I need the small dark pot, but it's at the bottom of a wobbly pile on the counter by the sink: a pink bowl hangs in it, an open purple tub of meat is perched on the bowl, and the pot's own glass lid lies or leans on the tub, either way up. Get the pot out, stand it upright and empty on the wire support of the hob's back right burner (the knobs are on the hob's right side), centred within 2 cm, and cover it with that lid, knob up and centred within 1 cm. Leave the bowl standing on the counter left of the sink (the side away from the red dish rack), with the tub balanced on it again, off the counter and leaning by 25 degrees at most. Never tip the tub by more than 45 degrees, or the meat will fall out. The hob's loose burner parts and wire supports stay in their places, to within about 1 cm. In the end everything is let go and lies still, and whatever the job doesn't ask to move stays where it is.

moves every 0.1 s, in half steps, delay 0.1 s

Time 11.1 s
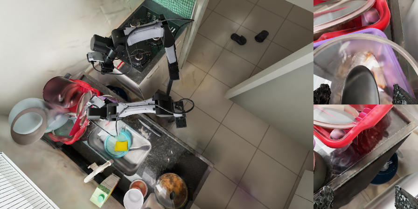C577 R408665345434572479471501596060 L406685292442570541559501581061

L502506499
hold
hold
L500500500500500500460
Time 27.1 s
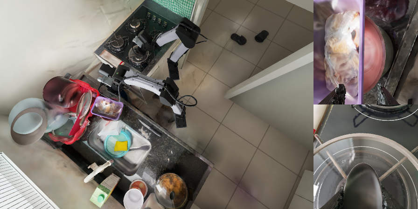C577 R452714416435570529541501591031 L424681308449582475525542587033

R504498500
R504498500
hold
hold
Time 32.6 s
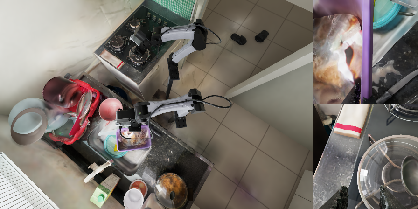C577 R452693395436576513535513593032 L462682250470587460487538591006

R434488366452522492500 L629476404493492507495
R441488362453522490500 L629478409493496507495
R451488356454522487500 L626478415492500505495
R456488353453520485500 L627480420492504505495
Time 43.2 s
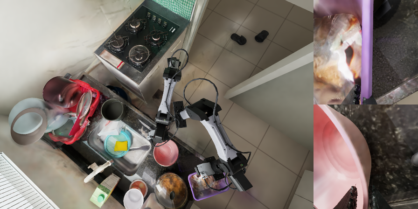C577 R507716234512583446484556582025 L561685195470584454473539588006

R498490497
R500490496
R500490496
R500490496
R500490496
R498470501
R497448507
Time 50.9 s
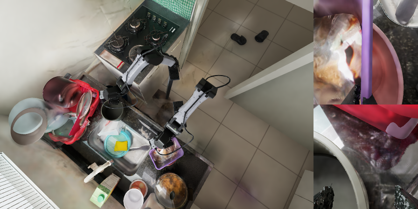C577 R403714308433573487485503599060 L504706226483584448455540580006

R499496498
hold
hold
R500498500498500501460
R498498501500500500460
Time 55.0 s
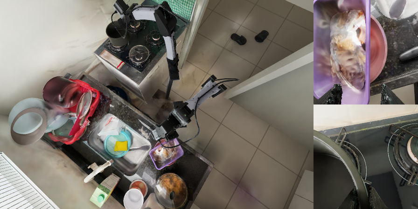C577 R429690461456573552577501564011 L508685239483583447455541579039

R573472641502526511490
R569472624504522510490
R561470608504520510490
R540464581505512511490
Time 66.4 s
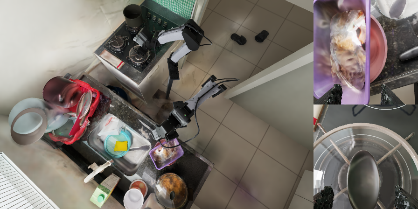C577 R457711415441576527542500591060 L508685239483583447455541579039

R481522507
R489512505
R495506503
hold
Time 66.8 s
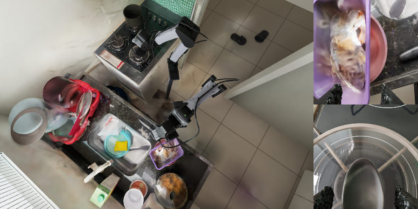C577 R454715416442577527542500591060 L508685239483583447455541579039

hold
R498498501499500503460
R497498499499500503460
R497498499498500501461
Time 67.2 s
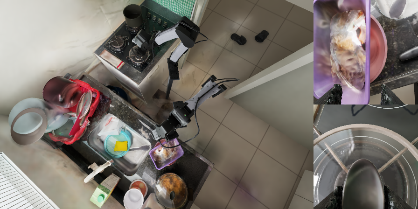C577 R454715416442577527542500591035 L508685239483583447455541579039

R497498499498500501470
R497498499500500500470
R497498499500500500470
R498474501
R498450501
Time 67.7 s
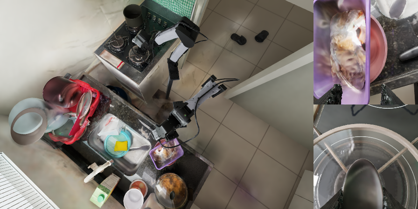C577 R454715416442577527542500591031 L508685239483583447455541579039

R493402504
R483356511504500510490
R451322550509506518490
R427304587513514525490
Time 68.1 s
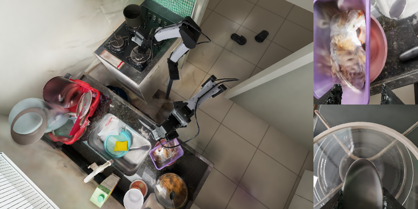C577 R457708414450584522542501591031 L508685239483583447455541579039

R417322619513520520490
R422356630509522511490
R429384642507524507490
R434390651510524508490
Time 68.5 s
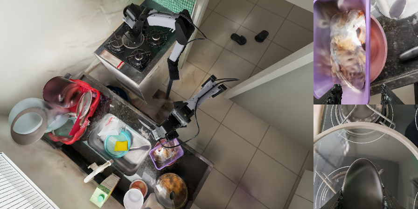C577 R445686432449581529553502585031 L508685239483583447455541579039

R445400660511524510490
R454408667512524511490
R469428671511524510490
R479442672511524507490
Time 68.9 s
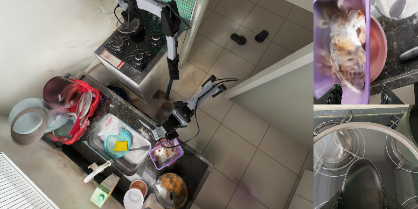C577 R437678459455581536565502576031 L508685239483583447455541579039

R497460670511524507490
R510474669511524507490
R523482649513522506490
R527486632513518506490
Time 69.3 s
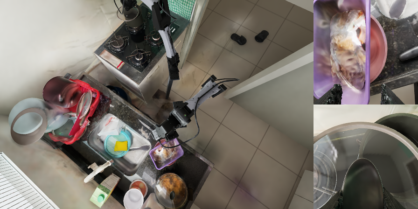C577 R437680487461581543576502565031 L508685239483583447455541579039

R522480598512512504490
R515472576512510504490
R507460545513504506490
R499452524513502506490
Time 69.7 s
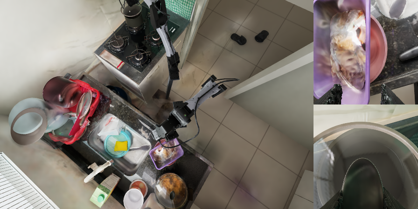C577 R441685502465582545581502559031 L508685239483583447455541579039

R499448513513500506490
R498446511513500506490
R499452510512500504490
R499452510512500504490
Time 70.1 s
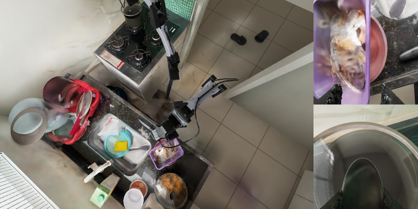C577 R441684503465581546581502558031 L508685239483583447455541579039

R500460507512500504490
R502476503507500500490
R503484501
R504486500
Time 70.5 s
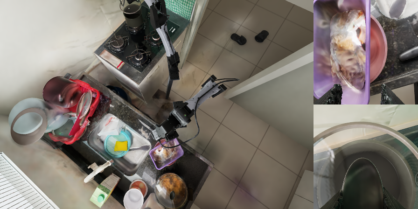C577 R440681504463579549581502559031 L508685239483583447455541579039

R503484501
R501486502
R500488500
R500488500
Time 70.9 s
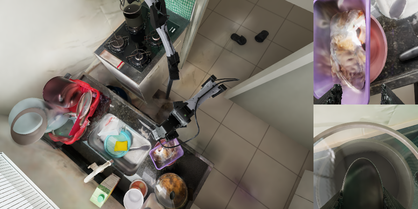C577 R440680505463579549581501559031 L508685239483583447455541579039

R501494497
R499494498
R501494497
R502494499
R501494497
R499494498
R499494498
R502494499
R502494499
R502496499
R499510503
R499524506497500499490
R500552507493500497490
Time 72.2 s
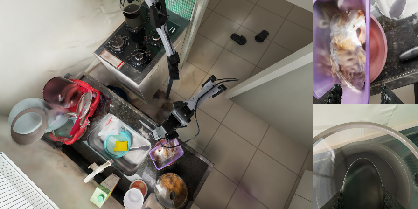C577 R440680505463578550581500559031 L508685239483583447455541579039

R501578509491500494490
R502588506491500494490
R504582500491500494490
R507564496492500495490
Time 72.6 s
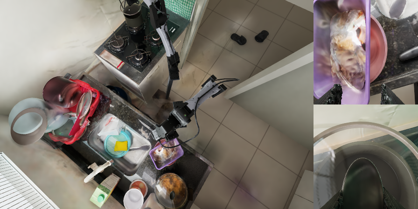C577 R439687507464579550581500559031 L508685239483583447455541579039

R508540495
R507518496
R505508497
R506506498
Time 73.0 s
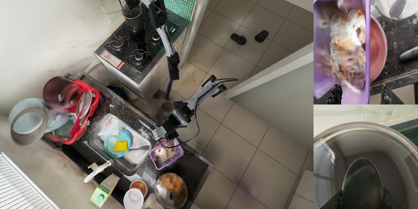C577 R440693506465580548581500559031 L508685239483583447455541579039

R506510498
R506514498
R506514498
R504512500
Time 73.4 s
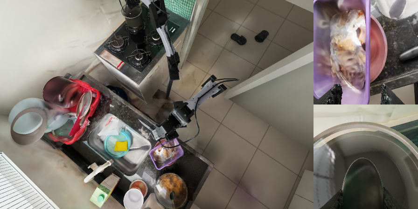C577 R440692506465580549581500559031 L508685239483583447455541579039

R503508501
R502504499
R499504498
hold
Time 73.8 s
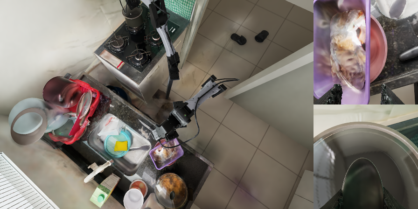C577 R441693506465580548581500558031 L508685239483583447455541579039

hold
hold
R499500498500498500535
R500500500500498500535
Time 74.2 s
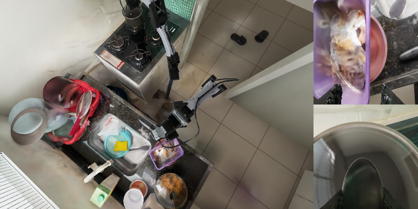C577 R441694506465580548581500558034 L508685239483583447455541579039

R499502498500500500527
R501516497
R501530497493500497500
R501532497492500495500
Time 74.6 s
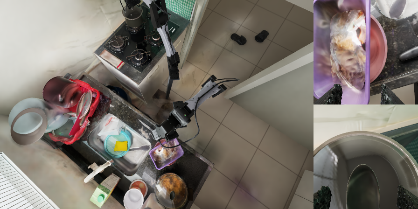C577 R440689507464578551581500559064 L508685239483583447455541579039

R501532497493500497500
R500530500493500497500
R505510492493500497500
R510488486
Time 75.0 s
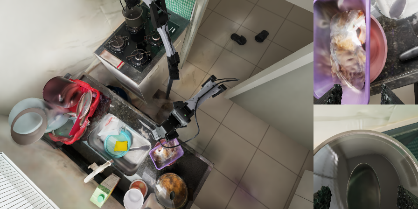C577 R441690506464579550581500559064 L508685239483583447455541579039

R517448478
R521402473
R518372477509500506500
R518356479514500510500
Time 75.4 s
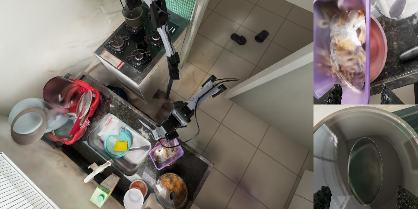C577 R444689501468585542581501559064 L508685239483583447455541579039

R514368484516500511500
R513388487515502509500
R509420492511502507500
R506442498511502507500
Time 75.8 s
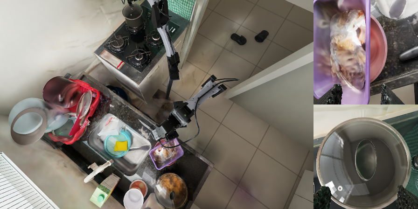C577 R446676498467583545581501559064 L508685239483583447455541579039

R504456502509502506500
R504462500508502505500
R504462500508502505500
R504462500508502505500
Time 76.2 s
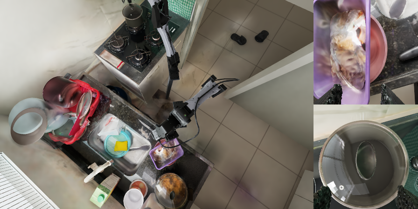C577 R446674498466582545581501559064 L508685239483583447455541579039

R504462500508502505500
R504466500508500505500
R504476500
R503490501
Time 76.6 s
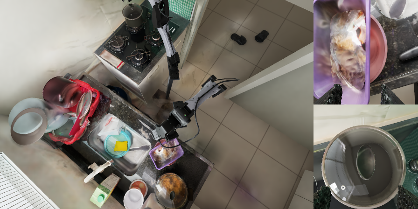C577 R446670497464580548581501559064 L508685239483583447455541579039

R499506503
R497514502
R498514504
R498516501
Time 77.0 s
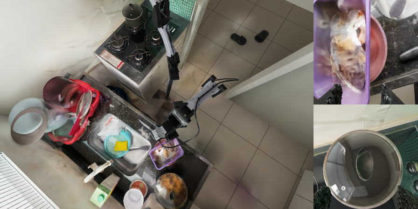C577 R447667498463579549581501559064 L508685239483583447455541579039

R499516498
R500516500
R500516500
R500512500
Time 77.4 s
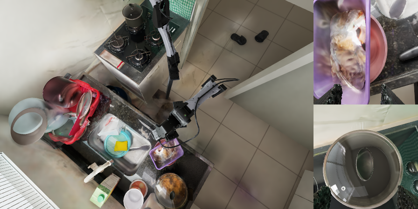C577 R447668498464579549581501559064 L508685239483583447455541579039

R500510500
R500510500
R500508500
hold
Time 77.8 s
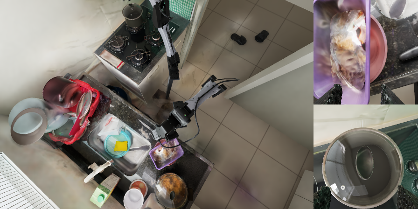C577 R447669497464580548581501559064 L508685239483583447455541579039

hold
hold
hold
hold
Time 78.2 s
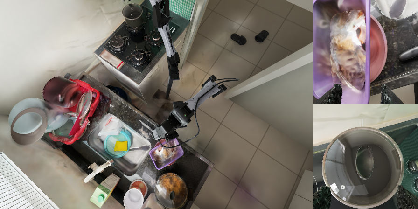C577 R447669497464580548581501559064 L508685239483583447455541579039

hold
hold
hold
hold
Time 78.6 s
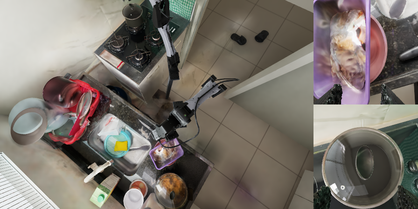C577 R447669498464580548581501559064 L508685239483583447455541579039

hold
hold
hold
hold
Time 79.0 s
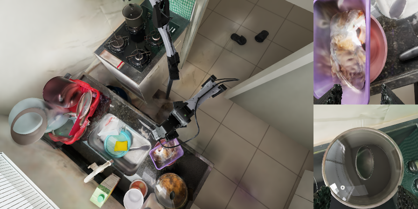C577 R447669498464580548581501559064 L508685239483583447455541579039

done
